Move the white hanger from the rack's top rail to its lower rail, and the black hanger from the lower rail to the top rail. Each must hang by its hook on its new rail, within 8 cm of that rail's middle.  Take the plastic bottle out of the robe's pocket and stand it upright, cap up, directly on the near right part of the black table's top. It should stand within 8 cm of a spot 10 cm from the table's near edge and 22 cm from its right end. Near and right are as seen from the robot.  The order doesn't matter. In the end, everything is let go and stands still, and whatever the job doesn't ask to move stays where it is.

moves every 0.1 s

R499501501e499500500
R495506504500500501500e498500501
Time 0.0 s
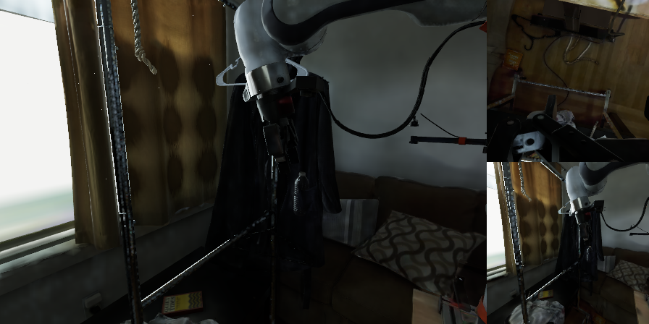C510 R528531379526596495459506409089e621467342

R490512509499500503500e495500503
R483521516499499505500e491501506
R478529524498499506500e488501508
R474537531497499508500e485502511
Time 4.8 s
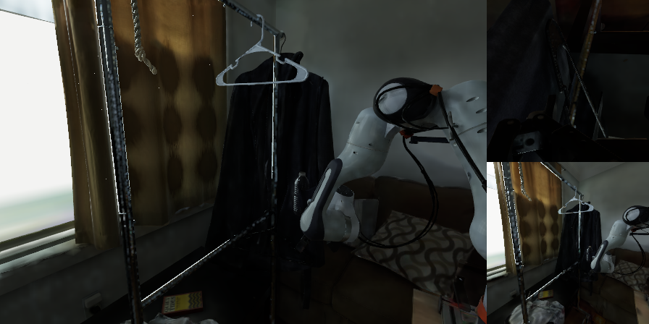C510 R560633478478585549434523429089e604495400

R466508534505501494500
R463513538504501493500
R467514538504501494500
R465514541504501494500
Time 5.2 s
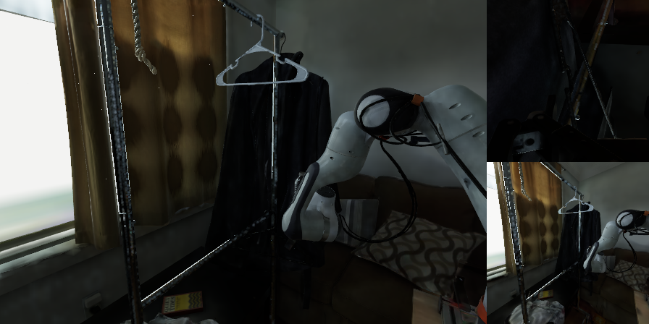C510 R552634485483583553434530431089e589500396

R465514544504501493500
R468513542504500493500
R468523537504499495500
R470534532503499497500
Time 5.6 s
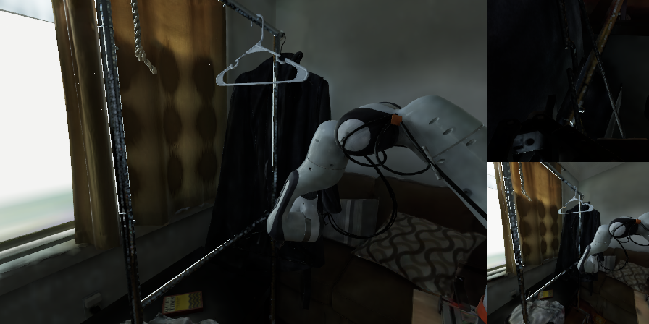C510 R544638494489582556435536433089e576508392

R479534525
R485533523
R485529521
R484522518
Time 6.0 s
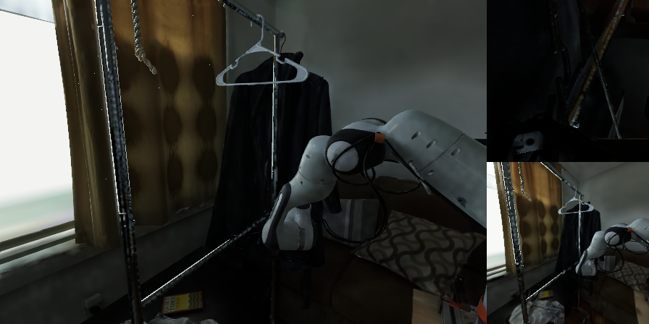C510 R542647498490582556437539433089e572518394

R484517516
R489510508498501503487
R495505501496501505487
R500502496495501506476
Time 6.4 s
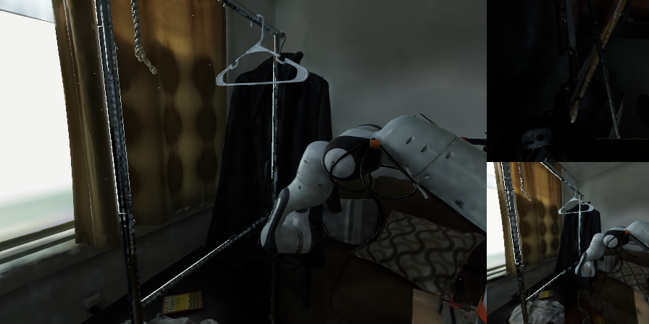C510 R541651498489583555436537433076e572521396

R503498493494500507485
R506493492494499507473
R508489488494498506482
R513497481494498506489
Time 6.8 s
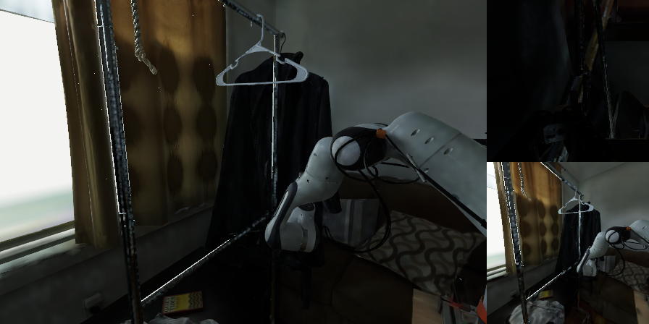C510 R543652496484585551432528432049e581518403

R517506475493498507500
R522516471492498507500
R525521470492498507500
R526523471492498508500
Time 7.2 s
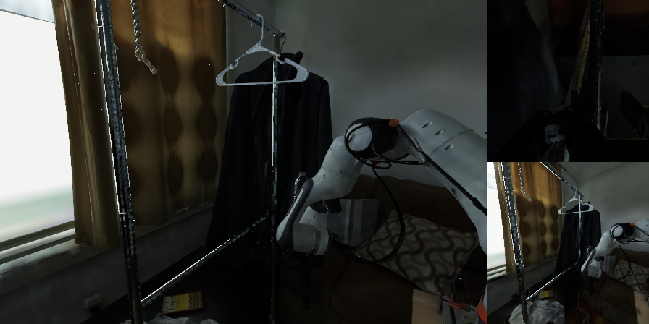C510 R550656489478587544431518430048e595516411

R525524471492498508500
R523527472492498508500
R523529472493499508500
R516524478494499508500
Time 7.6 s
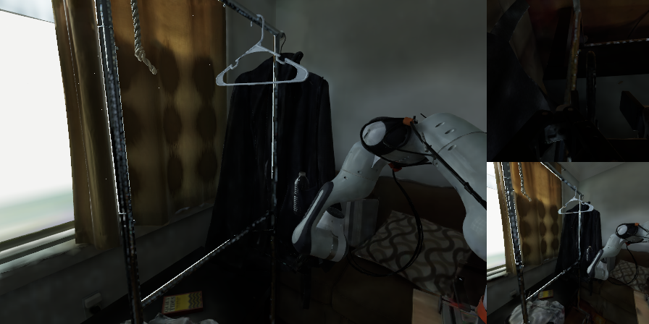C510 R557662482472589537430508429048e609518417

R510518482494499507500
R504511489496499505500
R499506493498499503500
R496503495499498502495
